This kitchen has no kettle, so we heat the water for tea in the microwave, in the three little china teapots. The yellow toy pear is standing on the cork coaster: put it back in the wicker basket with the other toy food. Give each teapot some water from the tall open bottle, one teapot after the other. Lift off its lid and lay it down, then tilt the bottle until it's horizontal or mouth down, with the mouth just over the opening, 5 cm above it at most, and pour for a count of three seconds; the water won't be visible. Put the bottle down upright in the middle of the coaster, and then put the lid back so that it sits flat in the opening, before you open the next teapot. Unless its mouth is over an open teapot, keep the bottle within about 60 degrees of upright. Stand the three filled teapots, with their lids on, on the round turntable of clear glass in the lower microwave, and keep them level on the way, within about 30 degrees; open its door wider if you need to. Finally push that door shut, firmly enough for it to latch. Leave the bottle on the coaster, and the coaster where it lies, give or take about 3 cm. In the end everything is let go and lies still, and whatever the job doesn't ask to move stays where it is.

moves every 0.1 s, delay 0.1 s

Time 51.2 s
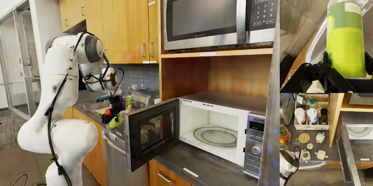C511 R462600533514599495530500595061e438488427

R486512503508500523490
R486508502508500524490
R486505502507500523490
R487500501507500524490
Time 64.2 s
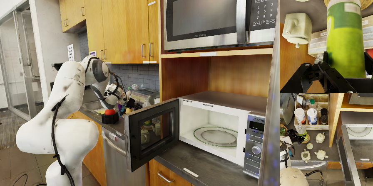C511 R512597557585553494506502600064e437513453

R502507505502500500519
R503506505501500500510
R502506504
R502503504
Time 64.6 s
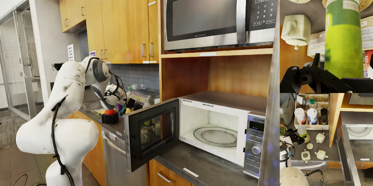C511 R512598558584554495506501600086e437513453

R501501504
R501499504
R501498502
R500499501
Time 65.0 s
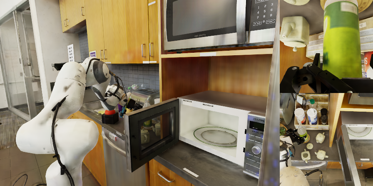C511 R512599559584553495506500600086e437514454

R500499500
hold
R487491499
R473483500
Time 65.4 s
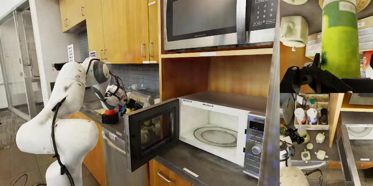C511 R512599559584553495506500600086e437514454

R461476500
R452471497499500501500
R454471494
R455480488499499510460
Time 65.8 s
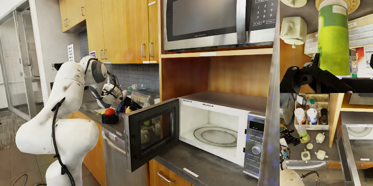C511 R503594562585553497504499600086e434513454

R457488484499498517460
R464499478498496522460
R470506475498494526470
R478511472498492527480
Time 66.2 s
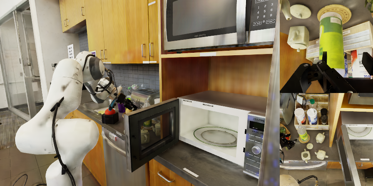C511 R491592562577564499503499600059e433508450

R482514470498491528489
R486514467497490528500
R487513466497489527500
R492511464497488527500
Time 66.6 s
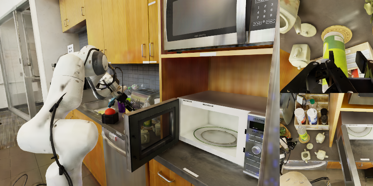C511 R488596558557582503496500600043e439502444

R496510462497487526500
R504509458496486525500
R511507455495485525500
R517507456496486521500
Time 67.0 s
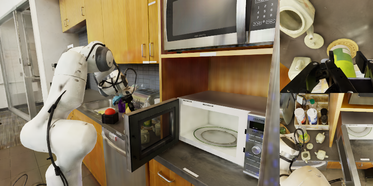C511 R490600551534594505485500599043e446497438

R518506460496487517500
R515505466497489514500
R508505471498490511500
R500503478498493508500
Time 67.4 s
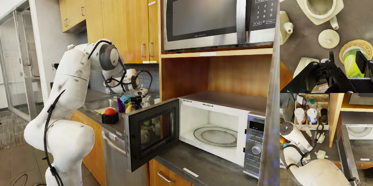C511 R499603542518598504474501597043e453495433

R495505483499495505500
R492507486499496504500
R492509487499497504500
R494510488499498503500
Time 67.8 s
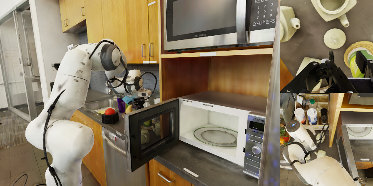C511 R501604539513599504470501595043e455495432

R496511490500498503500
R496512491500498503500
R496513492500498503500
R496512493500498503500
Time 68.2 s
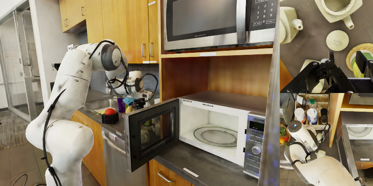C511 R502606538512599503469501595043e455496432

R495509494
R494506494
R494504494
R493503495
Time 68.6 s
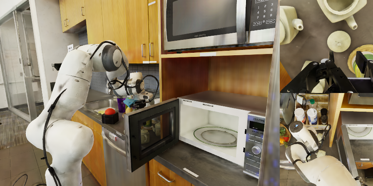C511 R502608537511599503468501595043e456496433

R494502495
R496500495
R498498496
R499497496
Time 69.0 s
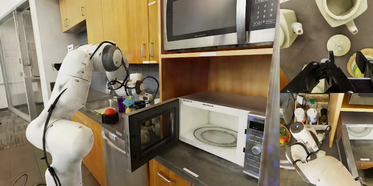C511 R501610537510599503467500594043e456496433

R500496497
R499496498
R499498499
R500499499
